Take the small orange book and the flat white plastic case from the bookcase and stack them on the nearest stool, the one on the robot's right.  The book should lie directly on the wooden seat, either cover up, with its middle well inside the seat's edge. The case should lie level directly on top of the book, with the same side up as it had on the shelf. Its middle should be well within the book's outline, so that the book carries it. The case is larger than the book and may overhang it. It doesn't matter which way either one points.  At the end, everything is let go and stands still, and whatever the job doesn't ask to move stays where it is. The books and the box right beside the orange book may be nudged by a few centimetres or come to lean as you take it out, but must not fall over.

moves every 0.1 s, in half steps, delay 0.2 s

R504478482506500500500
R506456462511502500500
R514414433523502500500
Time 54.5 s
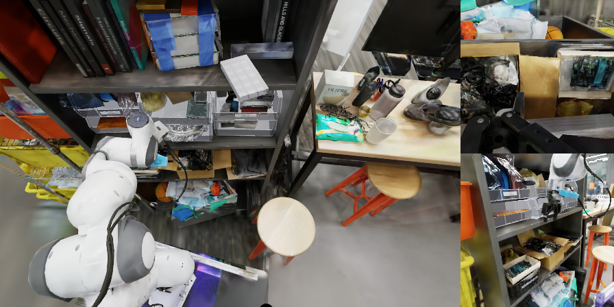C561 R414735377487598514401487495088e435624257

R519376408532502498500
R525342399542502499500
R529324398548502499500
R531316416552502500500
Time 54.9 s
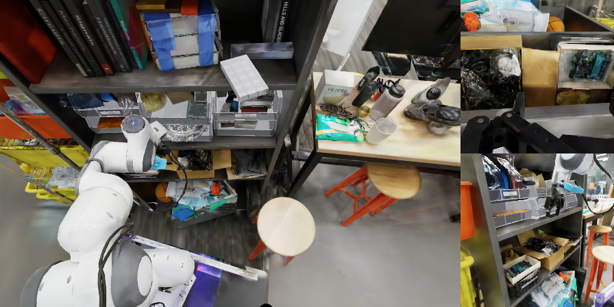C561 R416721372488596526401489494088e435628241

R534316436554502502500
R539322457554502502500
R540326472554500499500
R544328484554498496500
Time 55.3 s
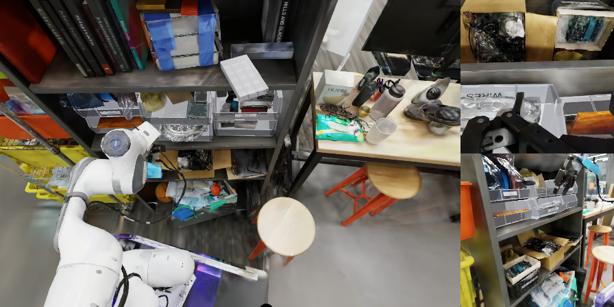C561 R420692364488584552401490494088e436640213

R545326493555500495500
R547322500557500496500
R548318505555500495500
R551316510556502493500
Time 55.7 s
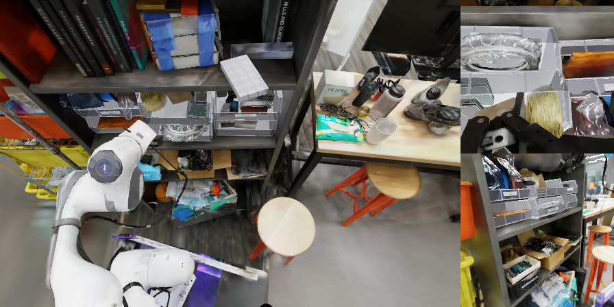C561 R424666363488567574401492491088e437650201

R551314516556502493500
R550318532556502493500
R550322546555502495500
R545344568551502496500
